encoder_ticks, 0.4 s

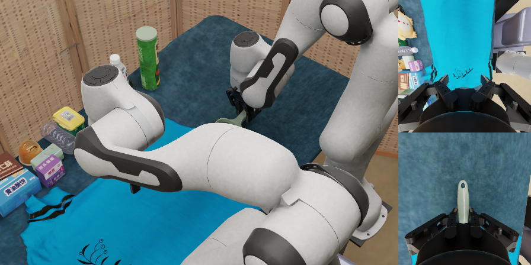R joints 1 -1 -6 -162 -16 161 54, 369 -281 62, 1 -9 -100, -100 -3 -1, 25. L joints -1 -41 -1 -154 -1 112 45, 322 243 295, -2 0 -100, -100 1 2, 85. Camera -307 655 1317, 44 -47 -76, -73 -68 0
2059,2036,1981,208,1861,3878,2659,25,2041,1578,2039,292,2040,3321,2557,85

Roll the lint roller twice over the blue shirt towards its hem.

2188,1992,2198,291,1778,3642,3048,0,2041,1578,2039,292,2040,3321,2557,85
